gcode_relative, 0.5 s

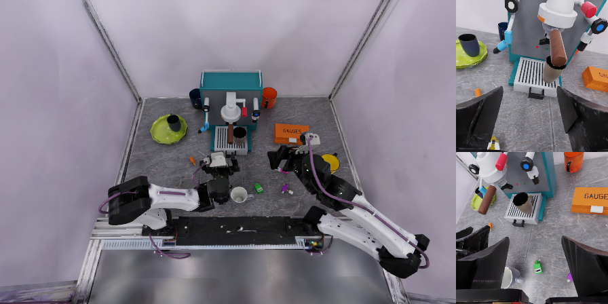R 217 -156 266, 91 32 -27, 24 -92 -30, 84. L 242 66 199, 100 6 0, 6 -99 15, 83. Camera -171 29 951, 50 1 -87, 0 -100 -1

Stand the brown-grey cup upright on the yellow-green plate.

T1 G91 G1 X0.8 Y-8.1 Z5.0 A-0.2 B-0.1 C-1.1 S84.0
T2 G91 G1 X29.9 Y-43.4 Z-28.9 A3.7 B0.6 C1.3 S83.8
